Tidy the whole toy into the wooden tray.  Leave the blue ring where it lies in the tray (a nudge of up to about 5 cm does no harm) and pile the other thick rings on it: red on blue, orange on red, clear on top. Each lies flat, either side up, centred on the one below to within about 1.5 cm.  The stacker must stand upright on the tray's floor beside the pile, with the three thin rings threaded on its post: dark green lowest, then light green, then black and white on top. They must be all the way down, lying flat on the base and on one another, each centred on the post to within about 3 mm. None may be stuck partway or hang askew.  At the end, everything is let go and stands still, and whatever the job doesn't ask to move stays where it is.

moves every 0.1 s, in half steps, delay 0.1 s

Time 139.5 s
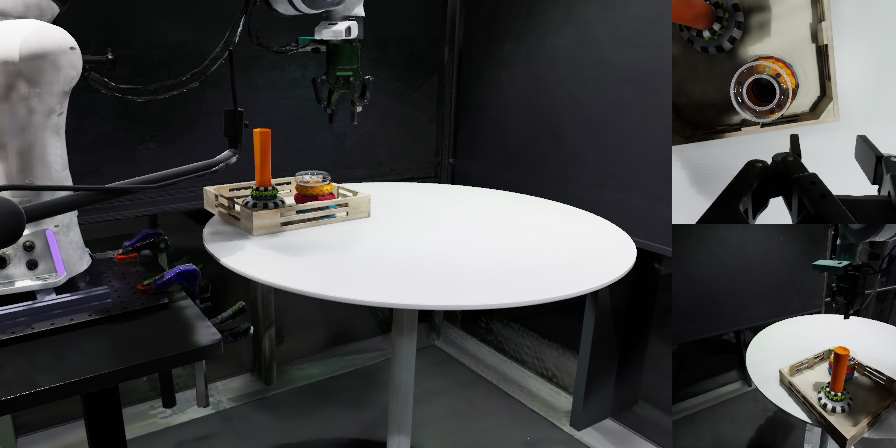C516 R504536588500600503592499540049e411436518

R503494488492500501500
R502498486492500501500
R500498486492500501500
R501498488492500501500
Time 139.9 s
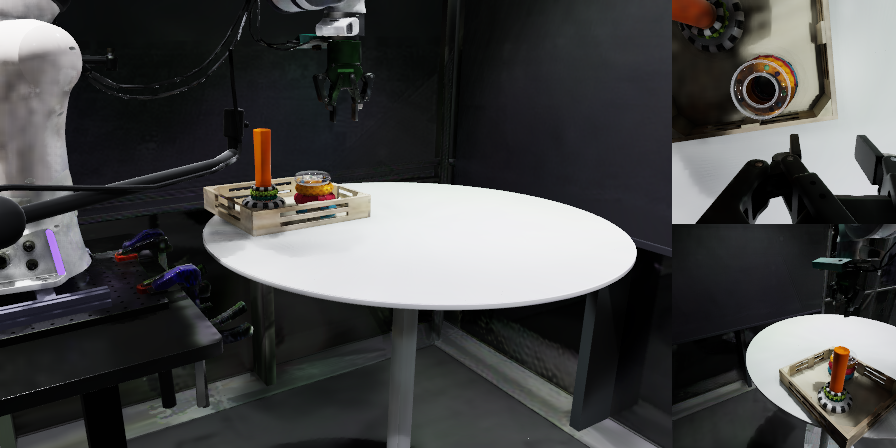C516 R504535588500600503591499540049e411436518

R503498490492500499500
R504498496
hold
hold
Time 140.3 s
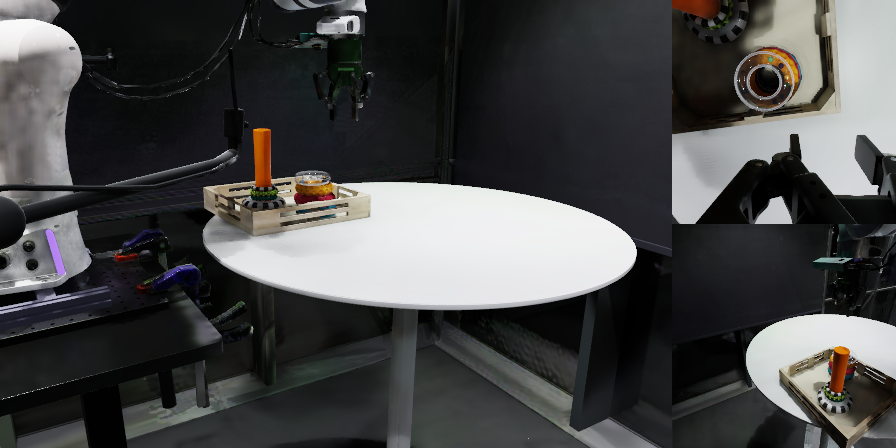C516 R504534586500600500591500541049e411436518

R500504504
R500504504
R500504502
hold
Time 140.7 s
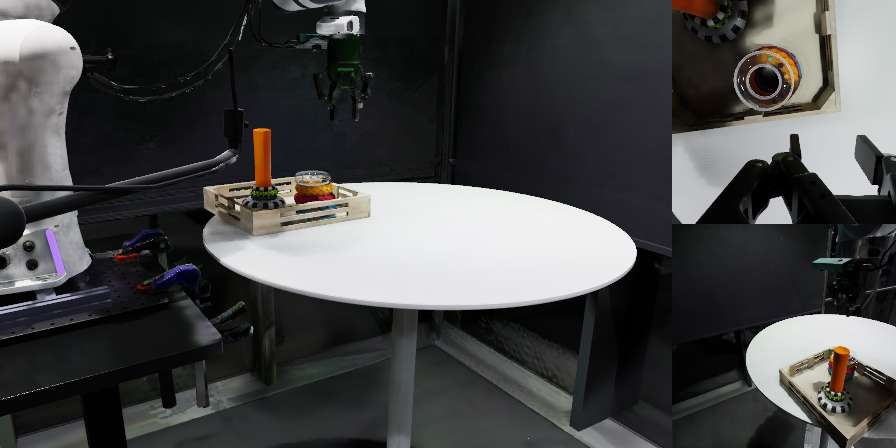C516 R504534586500600499591500541049e411436518

hold
hold
hold
hold
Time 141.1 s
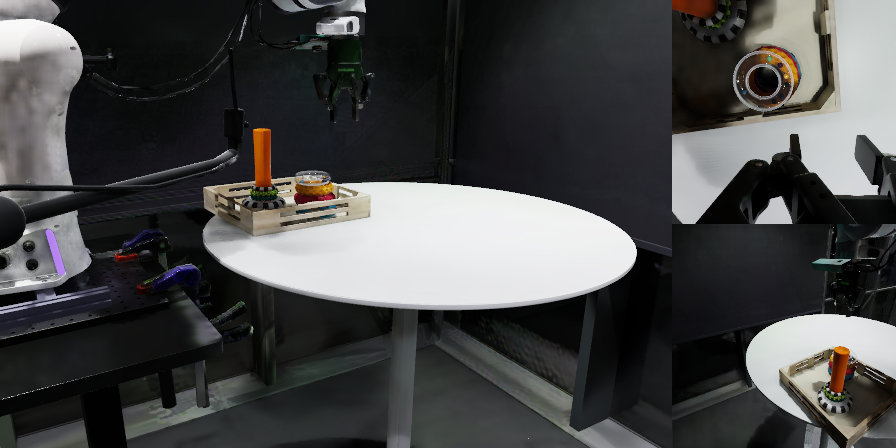C516 R504534586500600499591500540049e411436518

hold
hold
hold
hold
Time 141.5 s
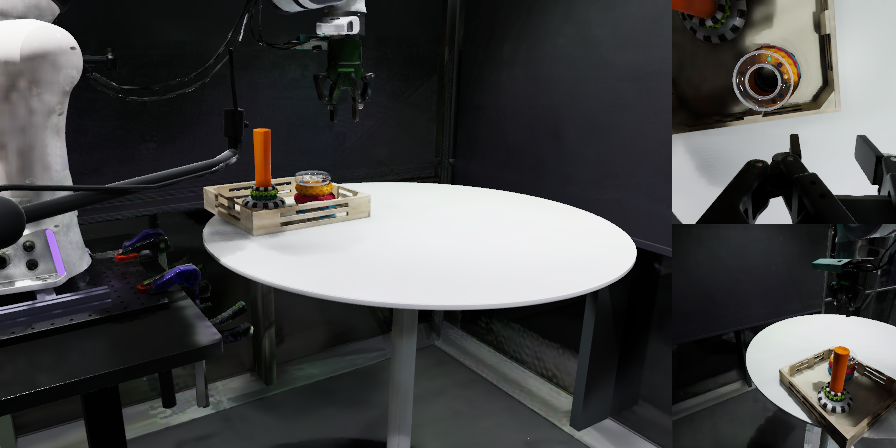C516 R504534586500600499591500540049e411436518

hold
hold
hold
hold
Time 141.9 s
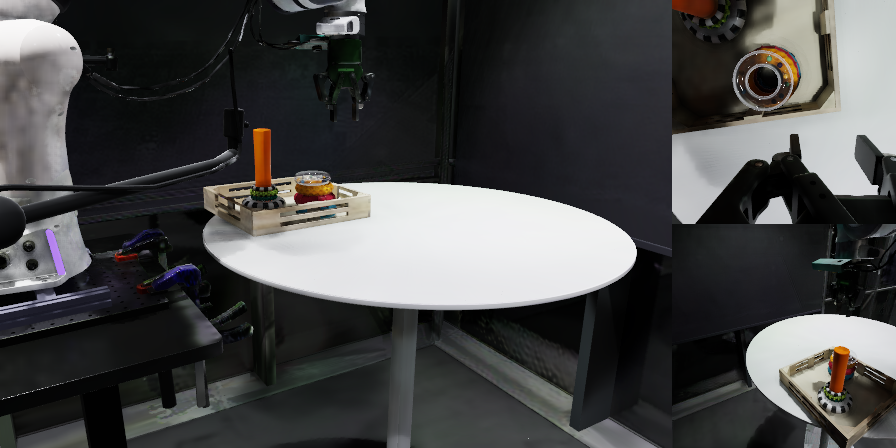C516 R504534586500600499591500540049e411436518

done
